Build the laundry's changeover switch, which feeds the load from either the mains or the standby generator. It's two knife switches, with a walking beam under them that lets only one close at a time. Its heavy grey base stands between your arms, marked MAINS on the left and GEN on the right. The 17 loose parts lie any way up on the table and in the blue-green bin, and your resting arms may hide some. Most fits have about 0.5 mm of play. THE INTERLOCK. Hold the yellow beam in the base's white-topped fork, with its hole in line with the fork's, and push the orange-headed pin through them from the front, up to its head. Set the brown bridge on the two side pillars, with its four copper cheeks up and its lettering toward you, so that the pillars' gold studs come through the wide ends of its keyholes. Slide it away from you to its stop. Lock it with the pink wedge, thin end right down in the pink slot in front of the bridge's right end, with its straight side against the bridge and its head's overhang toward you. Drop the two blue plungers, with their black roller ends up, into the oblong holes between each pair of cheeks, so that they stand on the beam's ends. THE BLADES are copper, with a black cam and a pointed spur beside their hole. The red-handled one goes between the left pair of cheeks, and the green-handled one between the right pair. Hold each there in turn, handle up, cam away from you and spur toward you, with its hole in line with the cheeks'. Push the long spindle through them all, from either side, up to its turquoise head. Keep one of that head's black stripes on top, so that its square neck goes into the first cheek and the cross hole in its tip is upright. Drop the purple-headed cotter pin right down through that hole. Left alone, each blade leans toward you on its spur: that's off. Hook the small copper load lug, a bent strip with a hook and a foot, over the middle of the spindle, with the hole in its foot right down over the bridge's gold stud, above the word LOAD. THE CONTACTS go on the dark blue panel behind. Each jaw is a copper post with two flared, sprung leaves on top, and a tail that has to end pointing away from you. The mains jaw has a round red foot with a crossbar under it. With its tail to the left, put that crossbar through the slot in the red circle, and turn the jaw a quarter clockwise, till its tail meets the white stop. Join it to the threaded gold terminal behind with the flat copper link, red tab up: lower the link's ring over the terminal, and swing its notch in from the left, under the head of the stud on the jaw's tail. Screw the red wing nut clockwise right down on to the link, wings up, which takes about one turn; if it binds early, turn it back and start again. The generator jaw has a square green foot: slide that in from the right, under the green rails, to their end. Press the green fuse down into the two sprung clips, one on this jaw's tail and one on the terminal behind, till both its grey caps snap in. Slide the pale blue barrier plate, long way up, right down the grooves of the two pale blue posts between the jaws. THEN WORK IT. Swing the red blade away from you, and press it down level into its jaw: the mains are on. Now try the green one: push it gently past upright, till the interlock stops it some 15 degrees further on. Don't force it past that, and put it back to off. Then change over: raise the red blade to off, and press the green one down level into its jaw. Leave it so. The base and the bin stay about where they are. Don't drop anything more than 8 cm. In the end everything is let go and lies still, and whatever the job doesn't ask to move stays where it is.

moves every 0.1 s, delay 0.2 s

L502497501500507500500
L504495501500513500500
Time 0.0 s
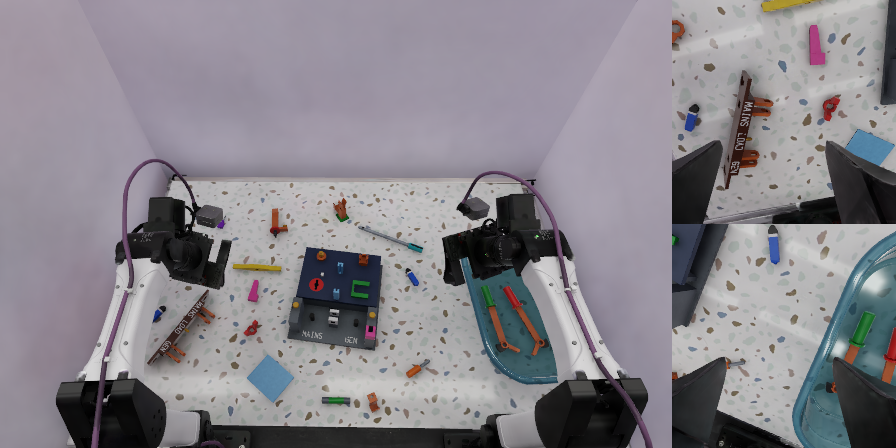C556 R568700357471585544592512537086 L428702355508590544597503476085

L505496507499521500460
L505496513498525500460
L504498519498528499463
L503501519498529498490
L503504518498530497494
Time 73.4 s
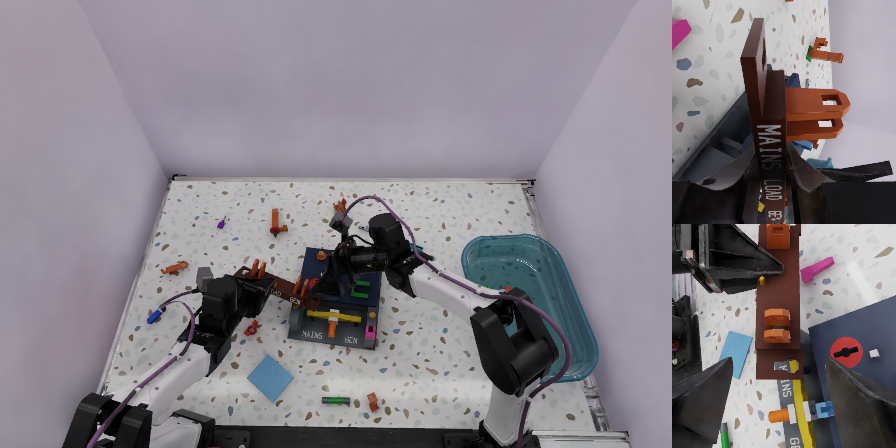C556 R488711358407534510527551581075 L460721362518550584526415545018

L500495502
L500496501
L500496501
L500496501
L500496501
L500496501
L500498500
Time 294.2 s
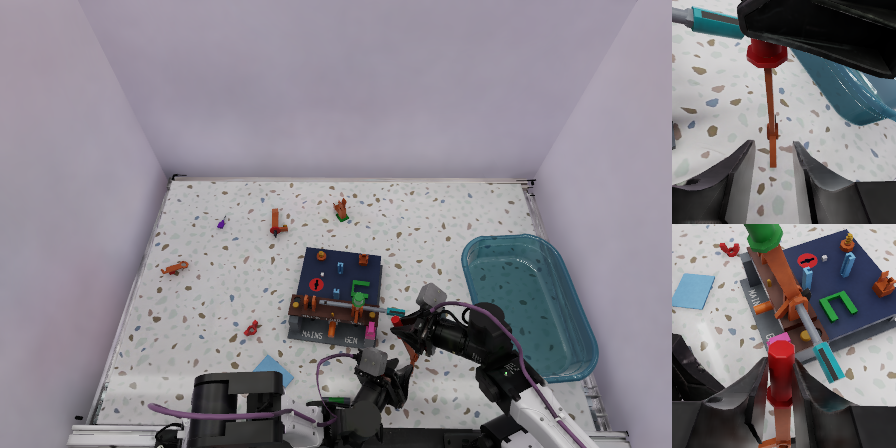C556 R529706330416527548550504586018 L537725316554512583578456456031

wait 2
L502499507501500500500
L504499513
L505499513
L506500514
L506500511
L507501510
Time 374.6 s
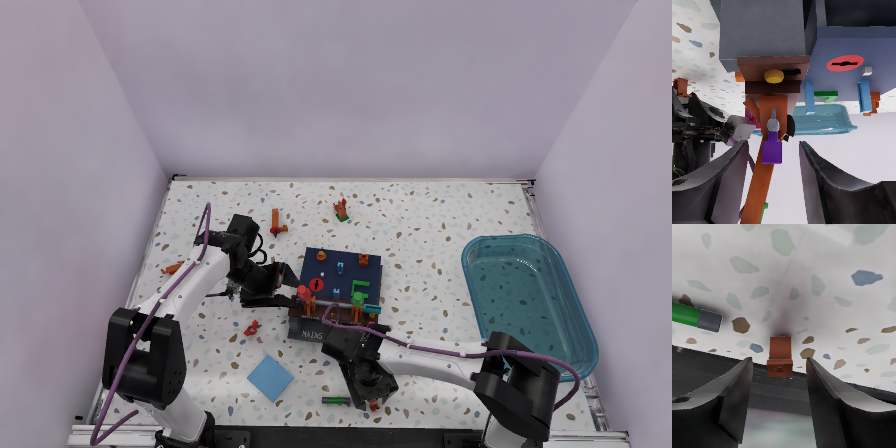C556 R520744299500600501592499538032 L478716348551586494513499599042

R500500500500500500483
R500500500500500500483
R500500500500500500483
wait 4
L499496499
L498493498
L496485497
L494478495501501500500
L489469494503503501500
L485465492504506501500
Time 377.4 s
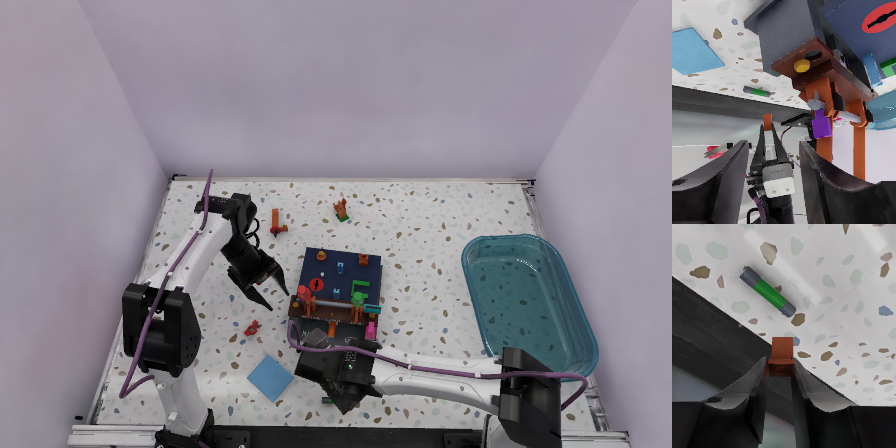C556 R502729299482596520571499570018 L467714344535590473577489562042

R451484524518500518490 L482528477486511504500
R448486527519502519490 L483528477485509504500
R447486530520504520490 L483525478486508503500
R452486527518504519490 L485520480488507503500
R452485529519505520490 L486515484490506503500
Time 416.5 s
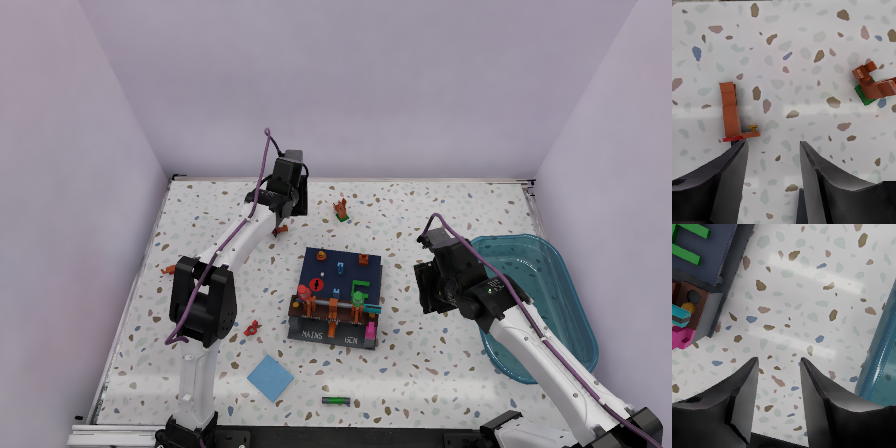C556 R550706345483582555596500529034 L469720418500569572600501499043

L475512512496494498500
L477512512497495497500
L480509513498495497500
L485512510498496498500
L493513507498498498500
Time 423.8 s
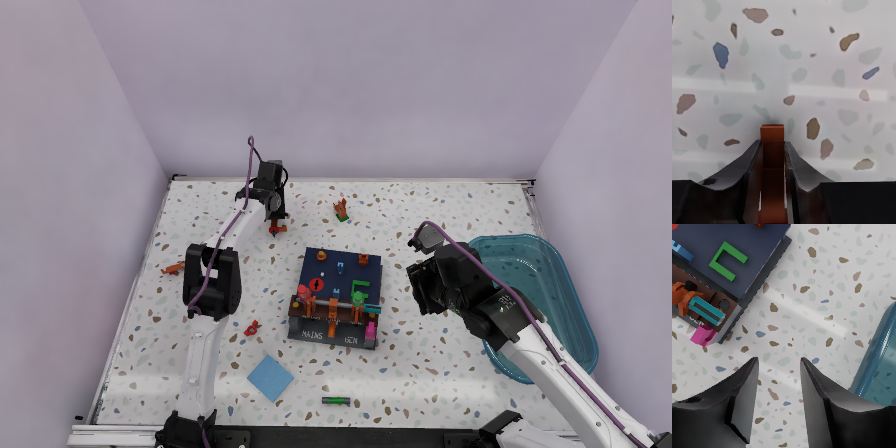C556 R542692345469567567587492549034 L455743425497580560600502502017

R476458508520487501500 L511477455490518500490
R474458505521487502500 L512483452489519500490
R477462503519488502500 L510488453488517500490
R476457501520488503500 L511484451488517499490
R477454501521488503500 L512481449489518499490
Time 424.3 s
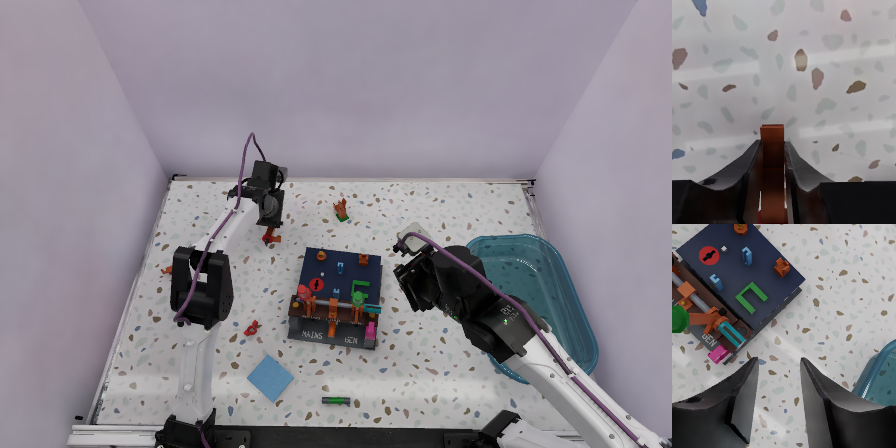C556 R533681345456553572577482561034 L456738411505587549599504483017

R477458500519489503500 L512483449489517498490
R476455498520488504500 L513481446489518498490
R476454496521488505500 L514481445489519497490
R476455495520489505500 L513484445489518497490
R469463491518487505500 L513484442488519496490
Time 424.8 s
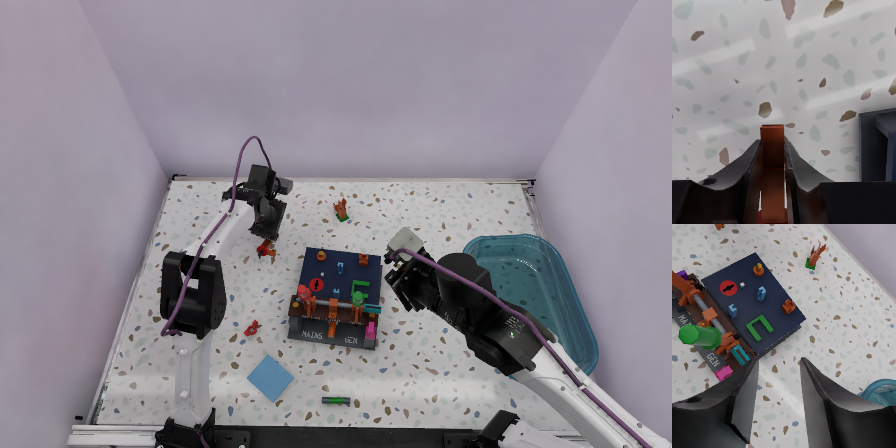C556 R526671343445540573569472567034 L457734398512592538594501467017

R462473488515486505500 L512483440488519495490
R460482488512486505500 L511485441488518495490
R459496487508487503500 L511484439488518495490
R459512488504489501500 L511484440488518494490
R457526487501489499500 L511485438488518494490
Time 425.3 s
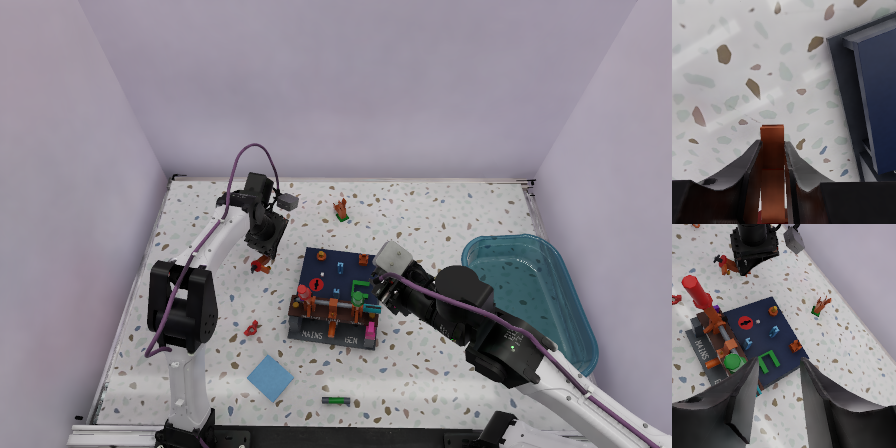C556 R515662338431525568559465573034 L458730383520595525586494450017

R466525491501492498500 L510488448489515494490
R469524490501492499500 L509488449490514494490
R469521487501491500500 L509487449490514494490
R464525482501490500500 L508487442489514494490
R470522485500492500500 L508487450491512495490
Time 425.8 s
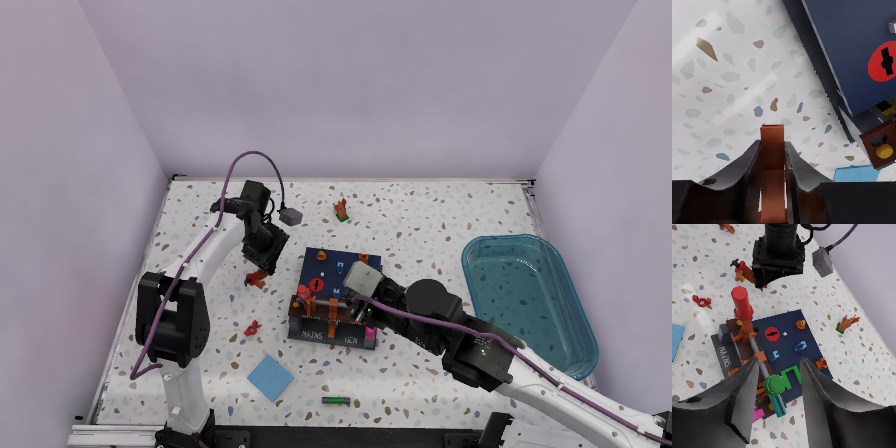C556 R503670332424528559549465580034 L459727370527595513577487438017

R470524483500491500500 L508489454491511494490
R471523481501491500500 L508492457491510495490
R466526476501489501500 L507495455489510495490
R471523480501491500500 L507495459490508495490
R468520483504491502500 L506494462491507495490
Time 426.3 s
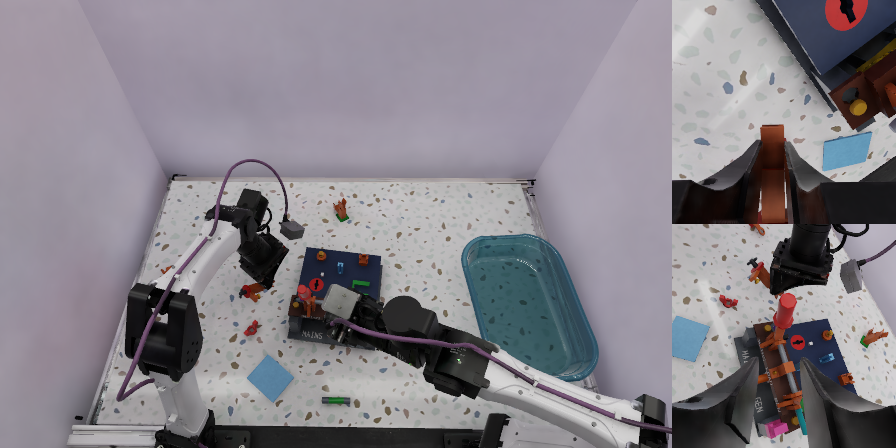C556 R493679325419530550539465585034 L460725359530595505570481431017

R464514485508490505500 L506494464492506496490
R460513484511489506500 L505495465492506496490
R458518492516490506500 L506495469492505496490
R457518501520491506500 L506495473493504496490
R464513506519493507500 L506496476493503497490
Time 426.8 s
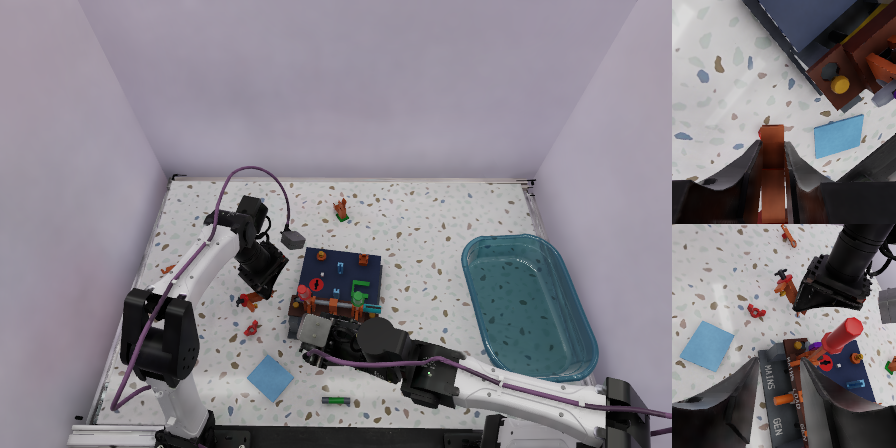C556 R482687319413528541529461587034 L460724354532595500566478428017

R467510510523494508500 L506496477494502497490
R469506512526495510500 L505496477494502497490
R473507513530496511500 L505496478494502497490
R477510514532497510500 L505495481495502497490
R485507513533498510500 L504496488496501498490
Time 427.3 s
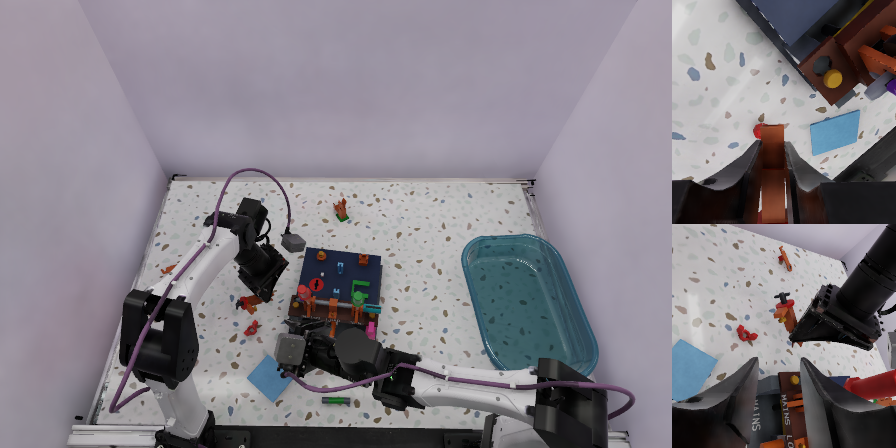C556 R470697324410516541525442578034 L460724351533594497564475428017

R491500512534499512500 L502498493
R493501511526499509500 L500501497
R494504508519500506500
R494505508512500503500 L500502501
R495506506508500502500 L499502502
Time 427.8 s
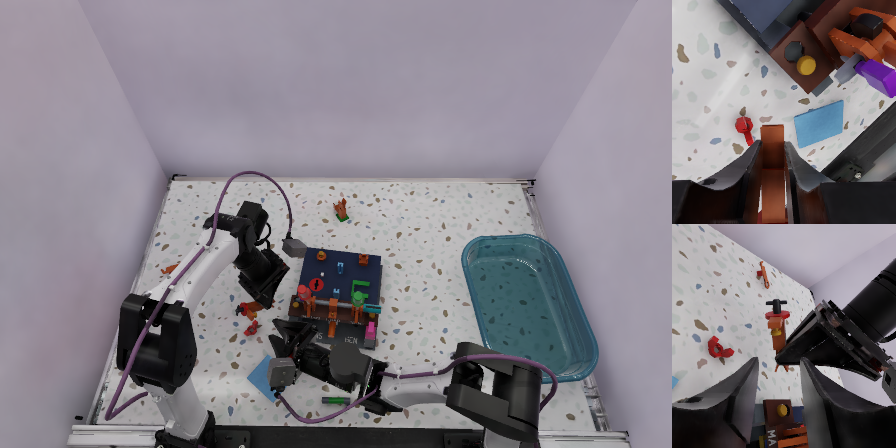C556 R464707327408501540525423559034 L461723348535593493563471428017

R495507506506500500500 L499502502
R496503505505500501500 L499502501
R494500505504500502500 L499502502
R491497506503500503500 L500501501
R490497507503500503500 L499501501
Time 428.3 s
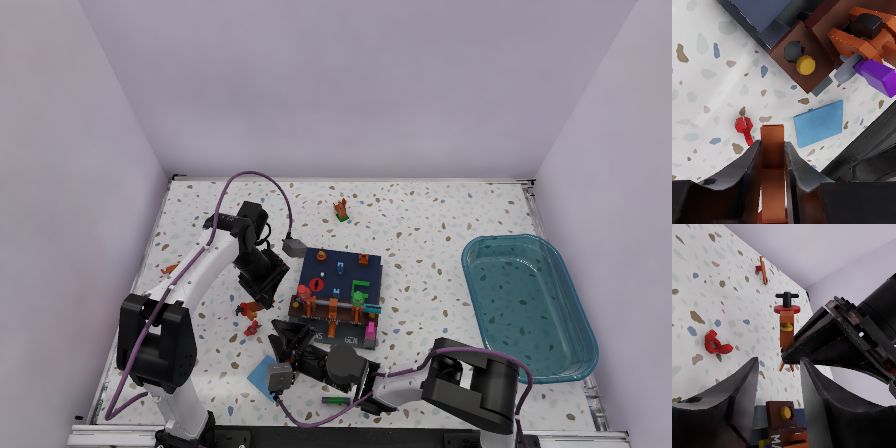C556 R464712328408502540523420555034 L461723348535593493563471428017

R489498507502500502500 L500502501
R490499506 L500501501
R491499505 L500501501
R494501504 L500501501
R496501503 L500501501
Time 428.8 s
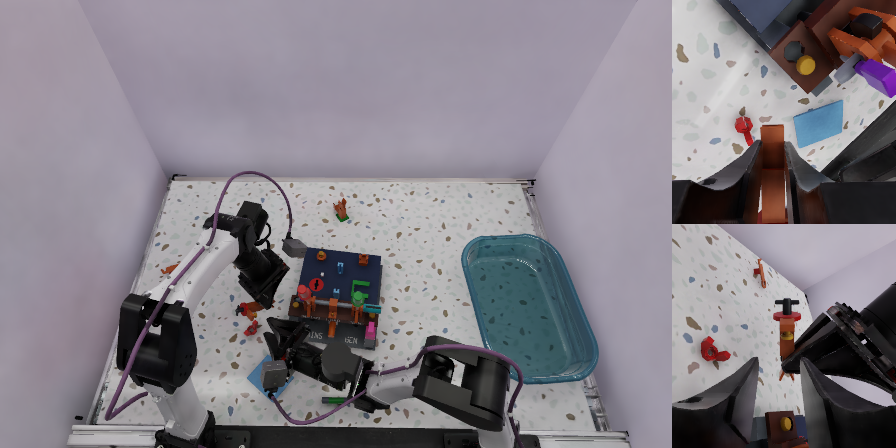C556 R460712330408500540524419554034 L461723348535593493563471428017

R497500503 L500501501
R497499503 L500501501
R497499503 L500501501
R498499503
R498498503
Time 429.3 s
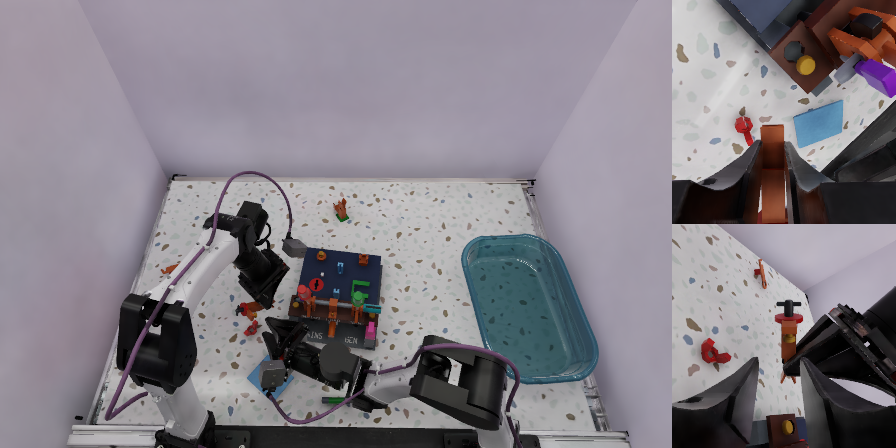C556 R460712330408501540523419554034 L461723348535593493563471428017

R499497501
R499495500
R499496500 L499501501
R500498499
hold
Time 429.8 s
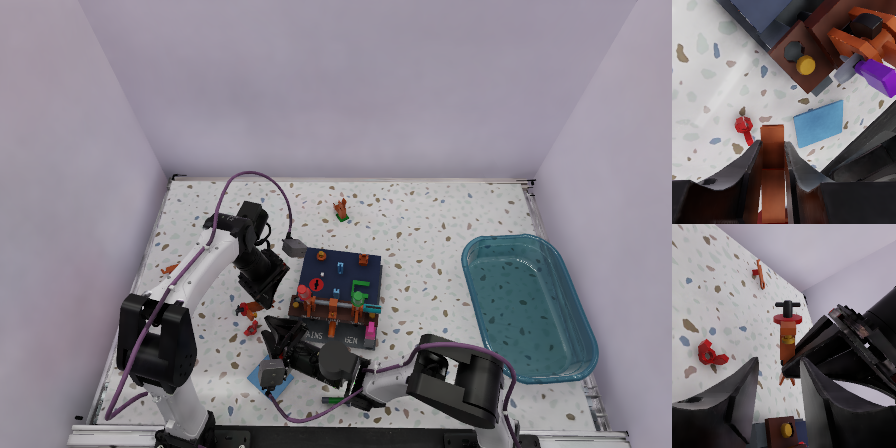C556 R459712331408499540524419553034 L461723348535593493563471428017

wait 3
R495499503
R490497506
R485497509
R484503509
R486510508498500496500
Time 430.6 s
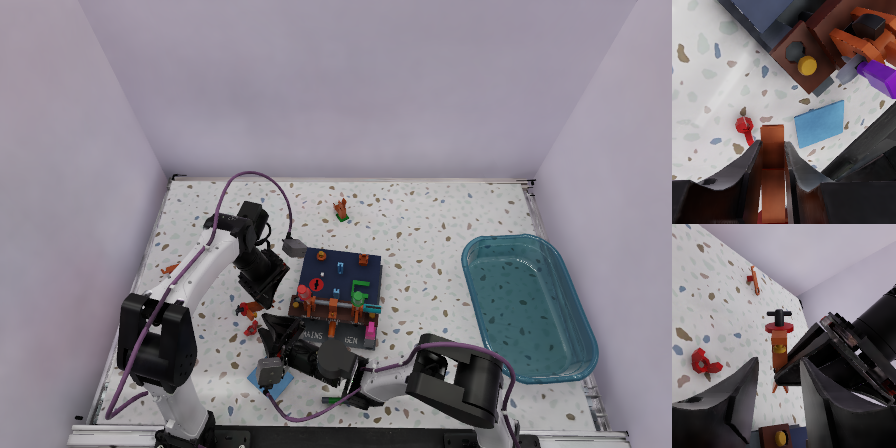C556 R457708332409495540527419552034 L461723348535594493563471428017

R488514507498500495500
R490513506498500495500
R493512505498501495500 L502500499
R493511504498500495500 L504499497
R492510504498500496500 L506498496498499497490
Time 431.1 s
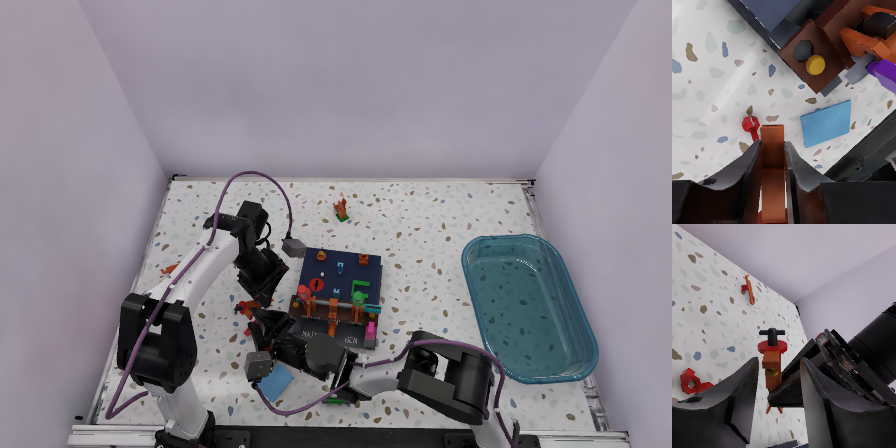C556 R452708334409495540527419552034 L460723349532594495563474427017

R493509504498500496500 L506498496498500497490
R495510504498500496500 L503499497
R496511503498500496500 L500499498
R497510503498500496500
R498511502498501496500
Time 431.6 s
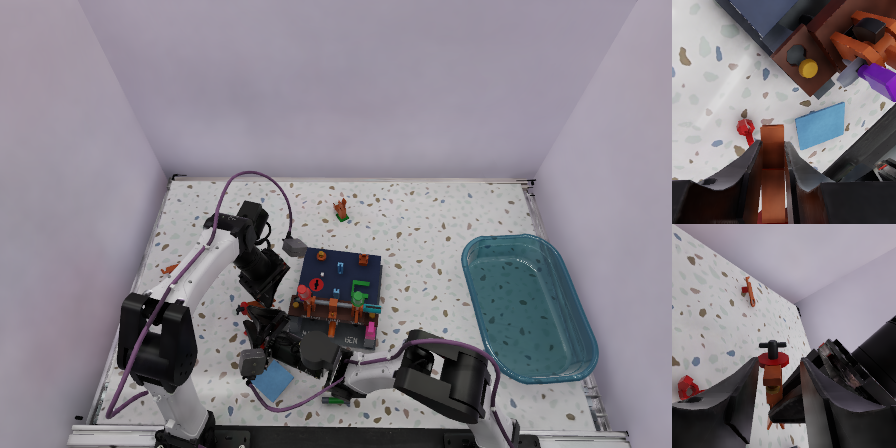C556 R450708335408496540527419552034 L462723348536593493563471428017

R500511502498501496500
R500510502498501497500
R500509502498500497500
R500509502498500497500
R500508502499501497500
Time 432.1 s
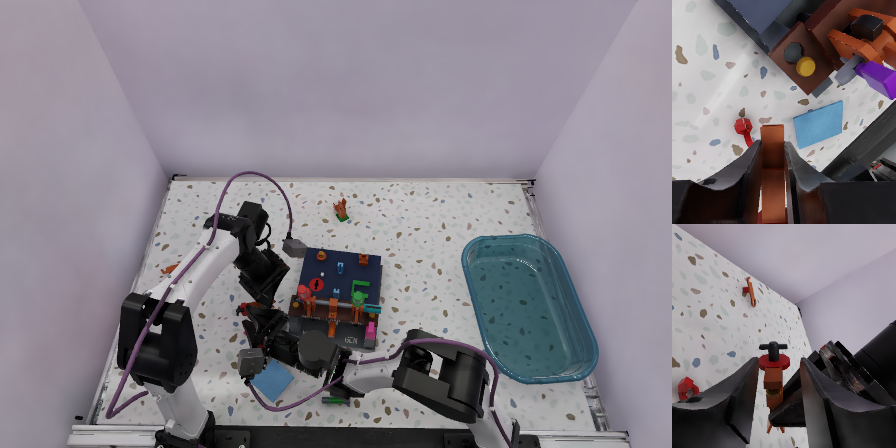C556 R449709335408496540526419552034 L461723348536593493563470428017

R500505501
R500503501
hold
hold
hold
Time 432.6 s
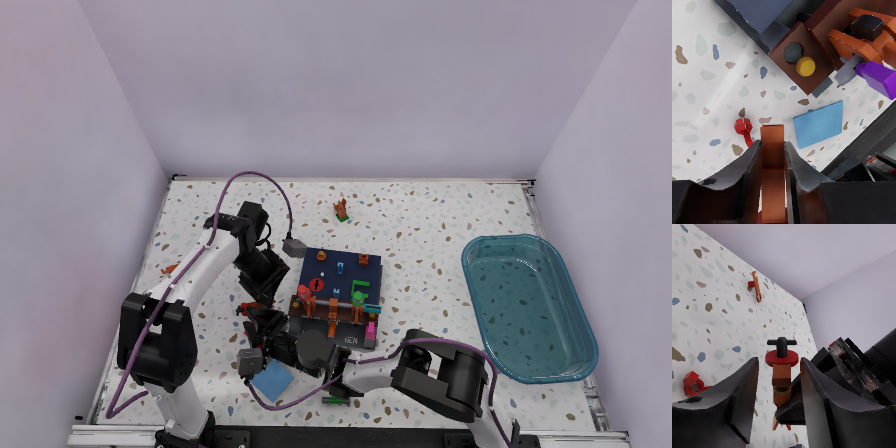C556 R449711335408500540524419553034 L461723348536593493563470428017

hold
R500499500500500501466
R500499500500500501466
R500499500500500501478
R500499500500500500488
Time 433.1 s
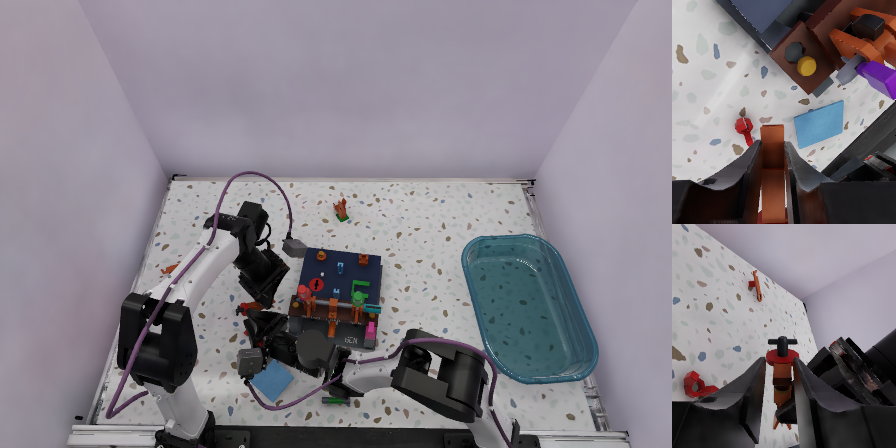C556 R449711335408500540524419553013 L461723348535593493563471428017

R500499500500500500488
R500499500500500500488
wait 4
L500500500501500500517
L500500500501500500517
L500500500501500500516
hold
hold
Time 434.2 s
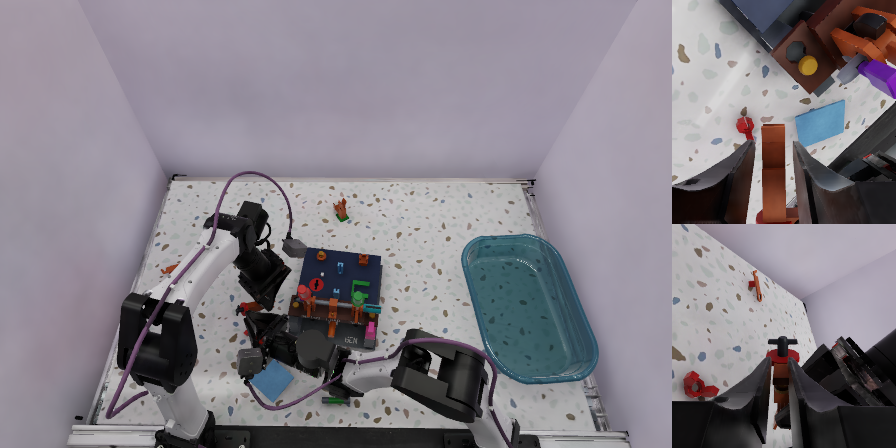C556 R449711335408500540524419553013 L461723348534594493563471428033

hold
hold
L498492500
L495485500
L492478500
L491471501
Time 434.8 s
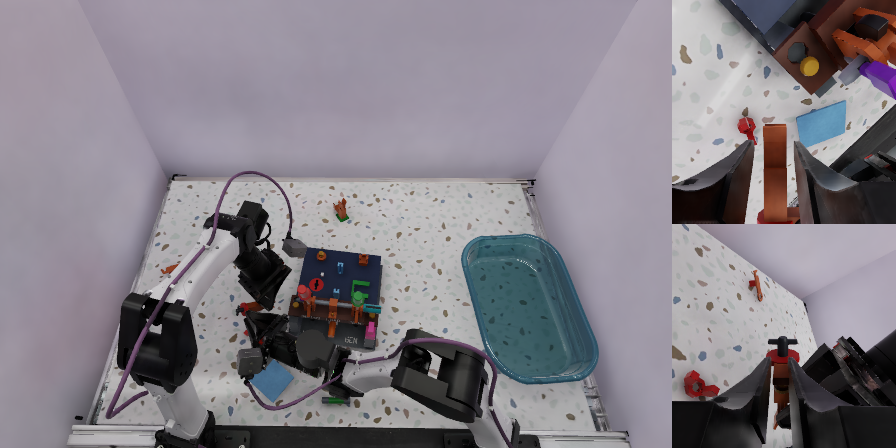C556 R449711335408500540523419553014 L461723348535594493563472427033

L491477499
L494484496
L496492493
L497493494
L498493497
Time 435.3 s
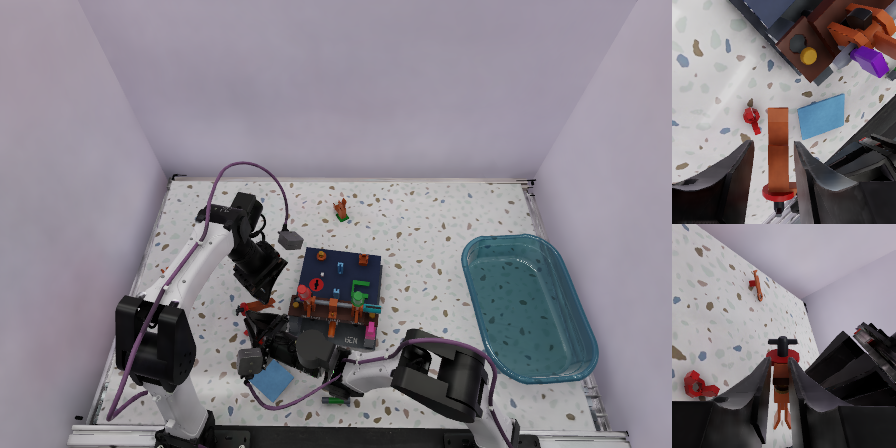C556 R449711335408500540523419553014 L459717349535594494562472427033

L498493497
L498493498
L499494500
L500496500
L501498500
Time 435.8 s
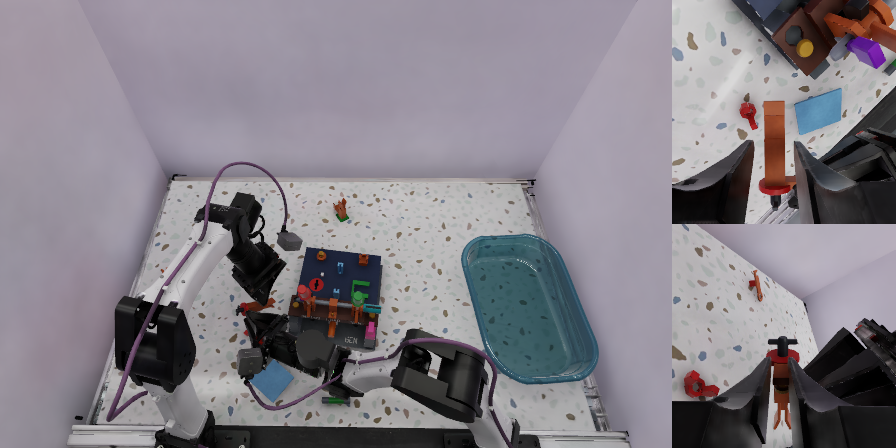C556 R449711335408500540523419553014 L458716348534594493563472427033

hold
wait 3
L500499505503498500500
L498498510507496500500
L494493516514492500500
L490490520519489500500
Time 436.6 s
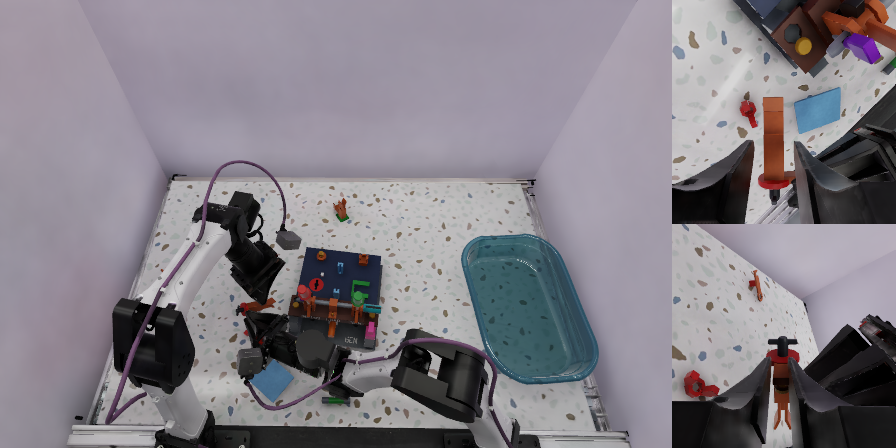C556 R449711335408500540523419553014 L458715349535594495563472427033

L486490521521485500500
L484490524522483500500
L483493526522481500500
L482494529522480499500
L481495525521480499500
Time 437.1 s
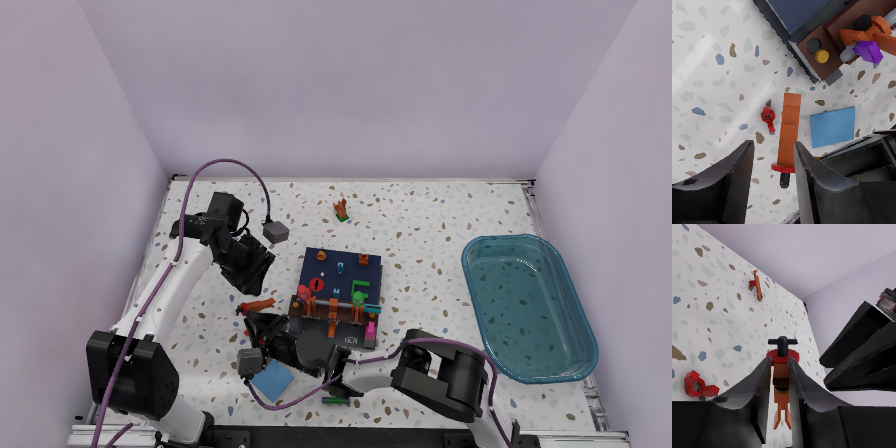C556 R449711335408500540523419553014 L454709353537590522571488430033

L480494522520480498500
L486496518514485499500
L491498516509489500500
R499505499496500497490 L496502516505493500500
R497511498492499493490 L497507512502494501500
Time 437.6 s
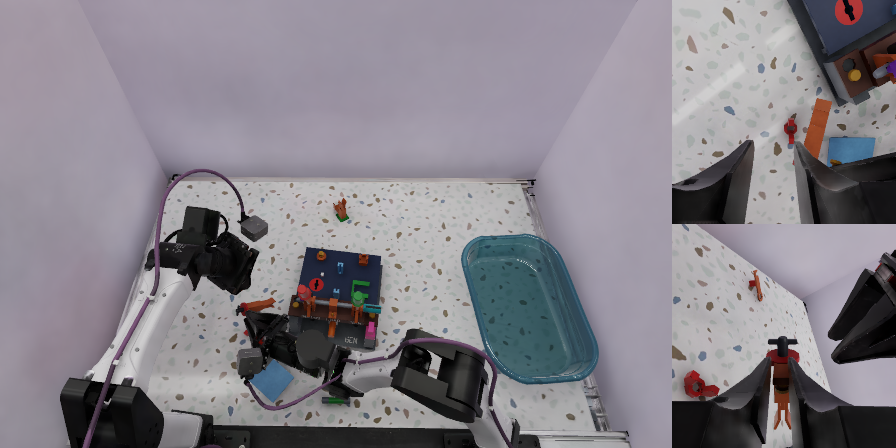C556 R449711335408500540523419553014 L449705356534583545581499441033

R492511495486499490490 L497508510501495501500
R488507492480499488490 L497509509501495501500
R489505488477499487490 L497508508500496501500
R492508484475500485490 L498507506
R499515478473500482490 L499505504
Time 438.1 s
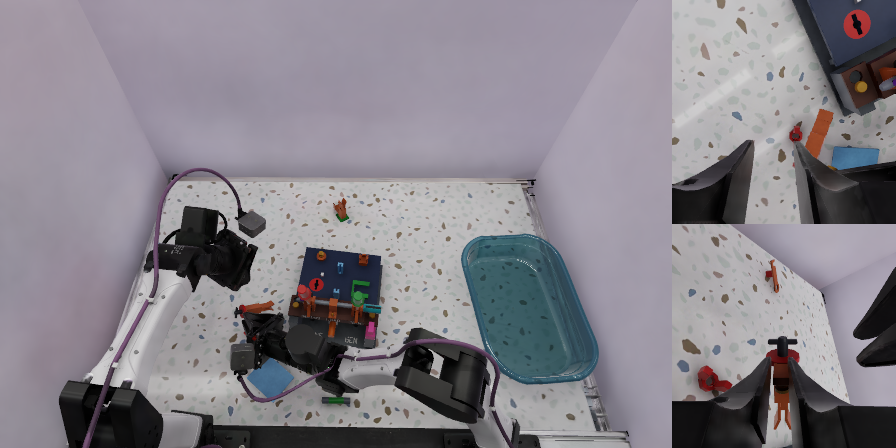C556 R446713336409514540516424563014 L449705358532582548583500445033

R504522472472500480490 L500504502
R512518469471500480490
R519509469470501481490
R527493471472502485490 L501501498
R531480473473502488490 L501501498
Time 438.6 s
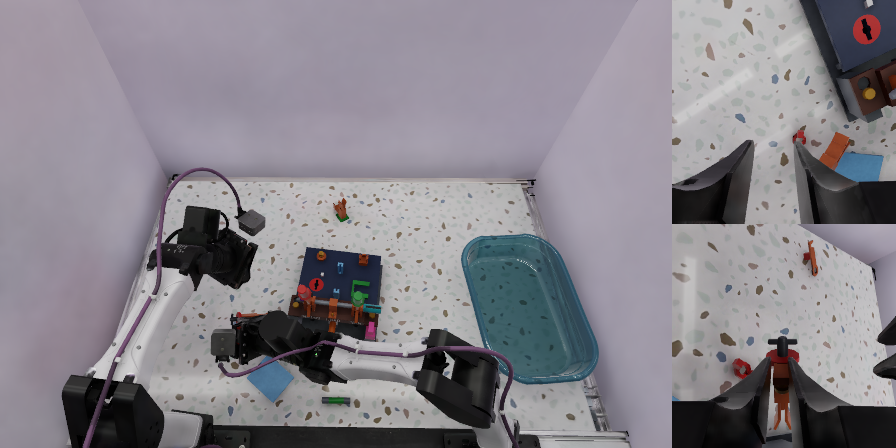C556 R446714331415540534506443582014 L448706360531582549584501446033

R531480477477502491490 L501501498
R532478481479503493490
R534480483480503494490
R538480486480504494490
R530485489484504496490
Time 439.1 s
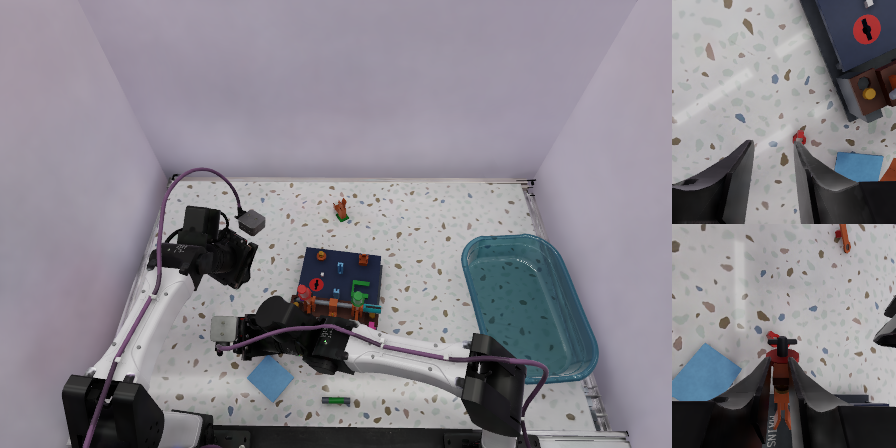C556 R455703324419553525505463593014 L448706360531582549584501446033

R529480488486503497490
R530479486486503498490
R534476485485503498490
R528480489487503498490
R526475491490503501490
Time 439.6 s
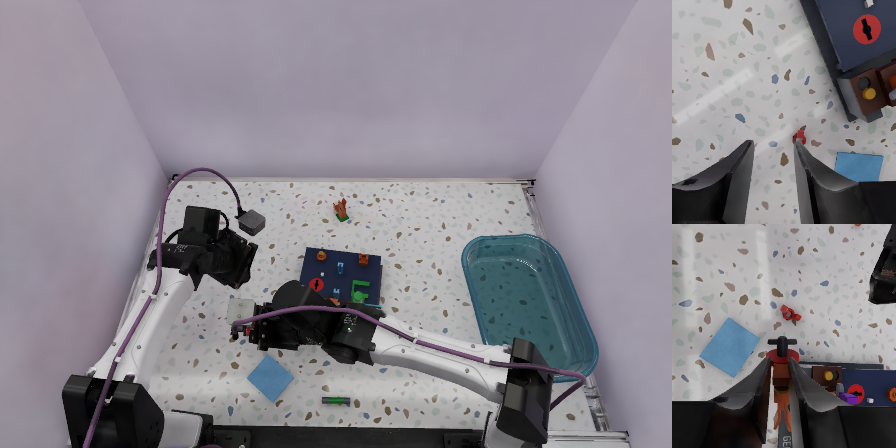C556 R465693322422558522509477597014 L448706360531582549584501446033

R524473492492502502490
R527472493493502502490
R522477494494502502490
R520472496496502504490
R520472497498501505490
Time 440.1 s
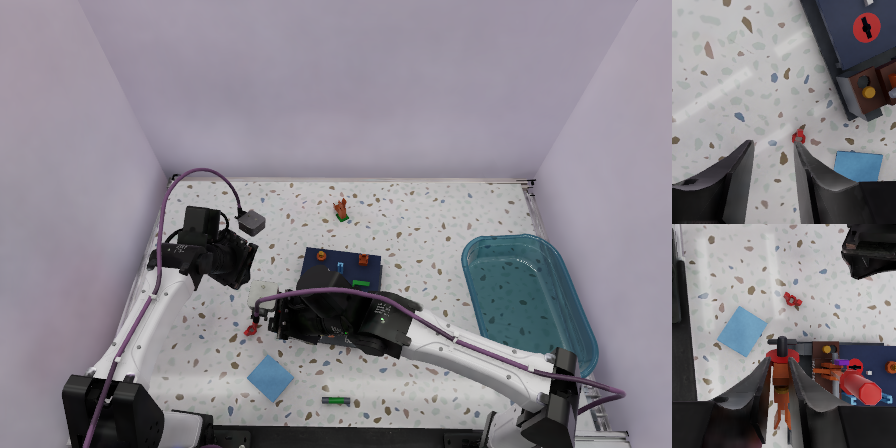C556 R474680321420556522514482597014 L448706359530582548584500446033

R522468500499501505490
R518474500500501504490
R519471499501500505490
R520472497502500505490
R524470499502500506490
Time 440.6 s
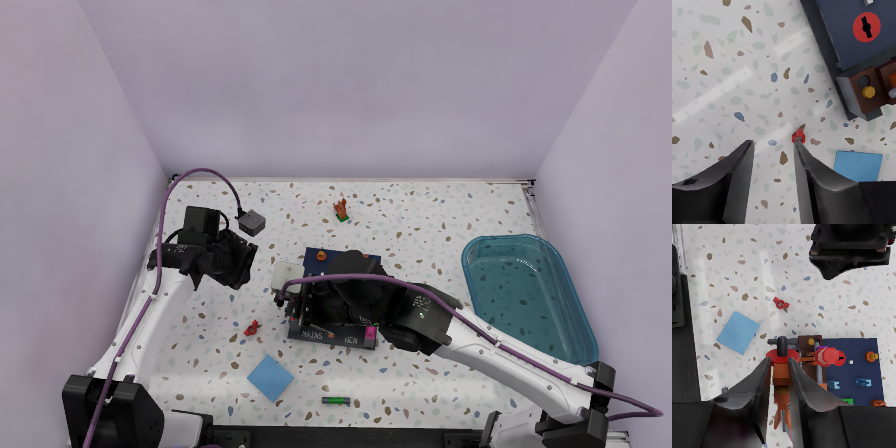C556 R481667322417549526519481596014 L448706359530582548584500446033

R519475499502500505490
R520473498503499505490
R520473496504499505490
R524472497504499505490
R519479497503499504490
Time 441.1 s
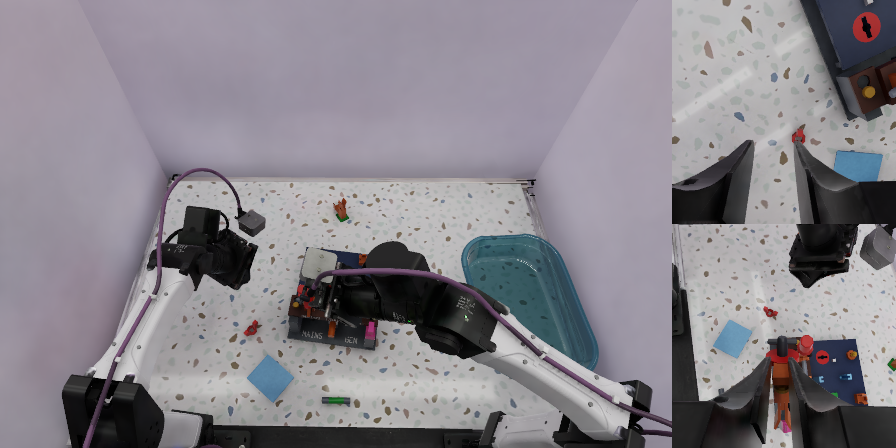C556 R490655322413540530523479595014 L448706359530582548584500446033

R521476499504501505490
R522477501504502505490
R526477504504504506490
R522492515501506503490
R515509525497508501490
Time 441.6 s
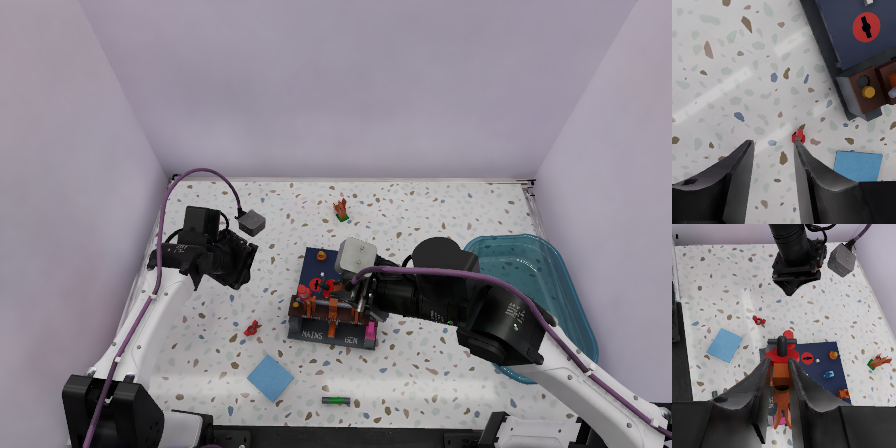C556 R500644323412530536530476592014 L448706359531582548584500446033

R507527533493510498490
R500542537490510496490
R496550537488509495490
R495549537488509496490
R494541530489507497490
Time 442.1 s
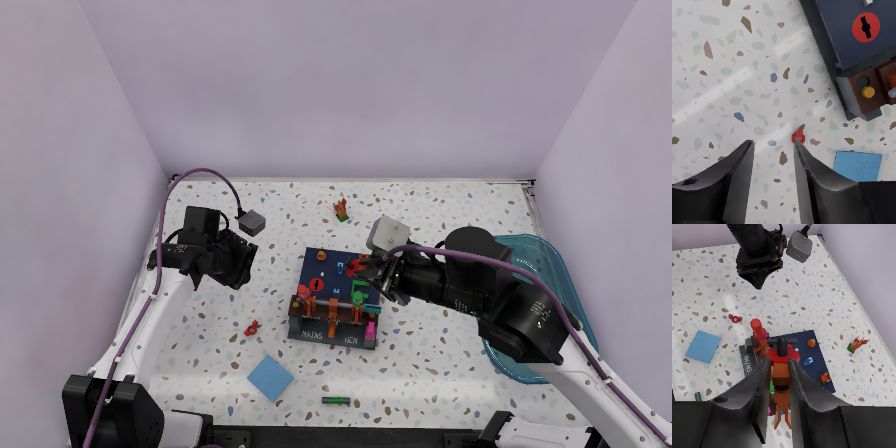C556 R508647332417530547542478588014 L448706359531582548584500446033

R495536524490505498490 L498499502501499501500
R496532519491504499490 L496498503501498501500
R497532518492504499490 L494497504502497502500
R496532516492503498490 L494497505502497502500
R494530514492502498490 L493496505502497503500
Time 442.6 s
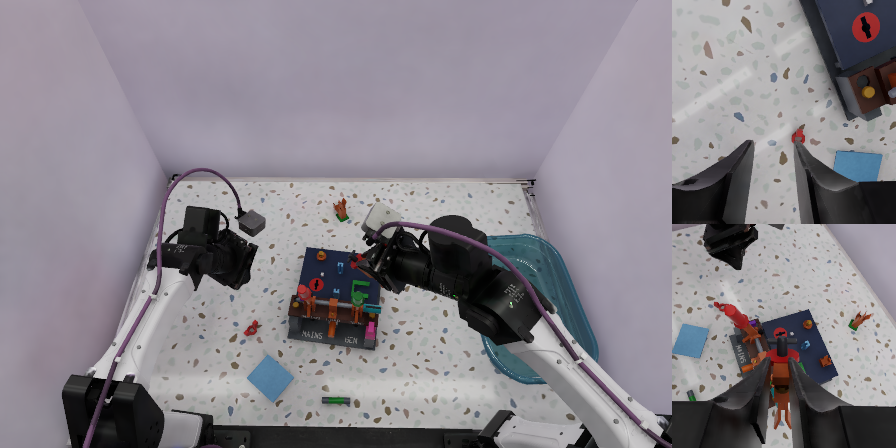C556 R510656341423537552550484585014 L448706359531582548584500446033

R494528513492502498490 L493496506502497503500
R494527511493502499490 L492495506502496503500
R495527510493502499490 L492495507503496503500
R495527510493501499490 L492494507503496503500
R496525511493502499490 L492493507503496503500
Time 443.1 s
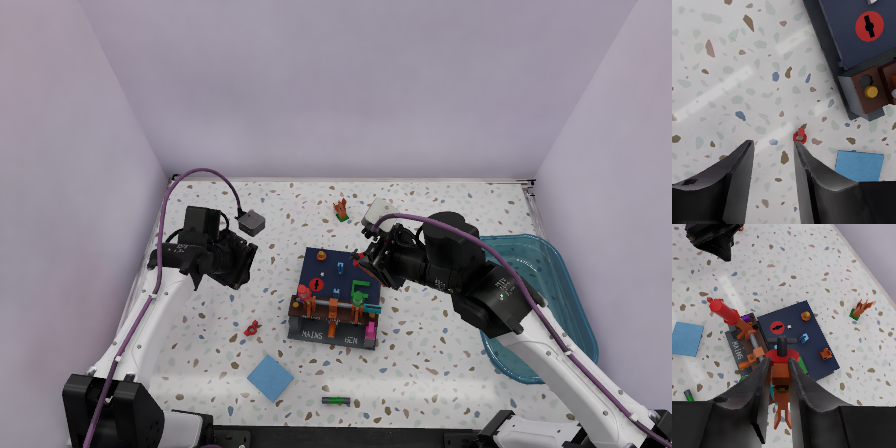C556 R510660344425540553552487584014 L448707359529583548585501447033

R495523510494501499490 L493493507503496502500
R493522507494500499490 L494493507503496502500
R493521505495499499490 L494493507503497502500
R493520504495499499490 L495493507503497502500
R493519504495499499490 L496493506503497501500
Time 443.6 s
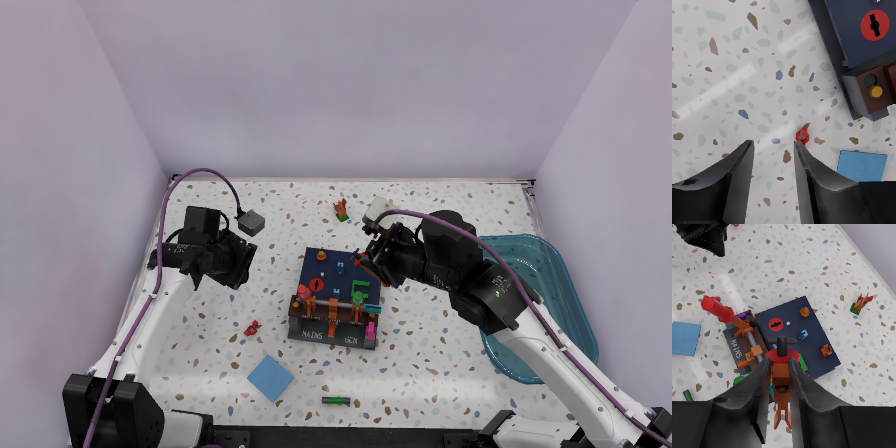C556 R511661345426541554554488583014 L447707360527583549585503448033

R493519504495499499490 L497493506503498500500
R494517504496500499490 L498493505503498500500
R496511503 L499495504
R498503501 L500496503
R499497500 L500497502
